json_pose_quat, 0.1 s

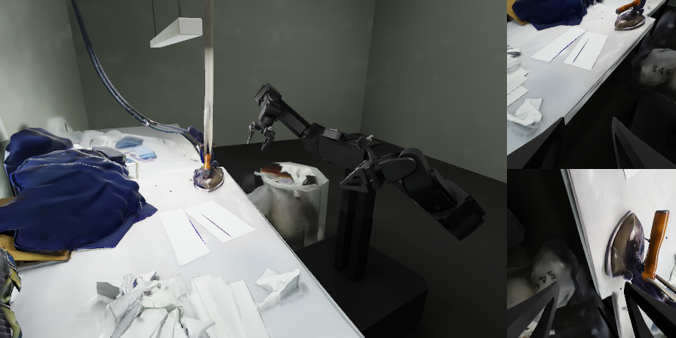R 447 -236 205, 38 -19 -91, 82 -39 42, 67. L 522 365 251, 38 -77 -51, -90 -44 0, 49. Base. Camera 1171 913 585, -49 -80 -34, -85 53 0
{"right": {"position": [0.447, -0.236, 0.205], "rotation": [0.185, 0.825, 0.522, 0.113], "gripper": 0.067}, "left": {"position": [0.522, 0.365, 0.251], "rotation": [0.262, 0.737, -0.460, 0.421], "gripper": 0.049}, "base": [0.000, 0.000, 0.000]}

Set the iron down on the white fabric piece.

{"left": {"rotation": [0.263, 0.737, -0.460, 0.421], "gripper": 0.050}, "base": [0.010, -0.002, 0.005]}
